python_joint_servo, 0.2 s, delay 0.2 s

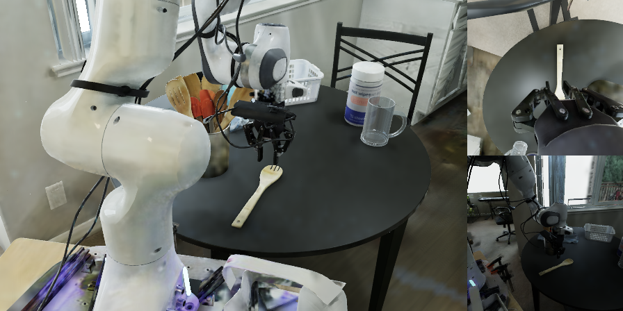R joints -11 23 -6 -130 -1 148 0, 485 -163 156, -10 -3 -99, 26 96 -5, 40. Camera -529 -253 828, 82 15 -55, 18 -98 1
arm.servo_j([-0.192, 0.399, -0.106, -2.273, -0.010, 2.590, 0.002])
arm.gripper.move(0.040)

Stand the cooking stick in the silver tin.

arm.servo_j([-0.214, 0.615, -0.060, -2.094, 0.037, 2.587, -0.029])
arm.gripper.move(0.041)
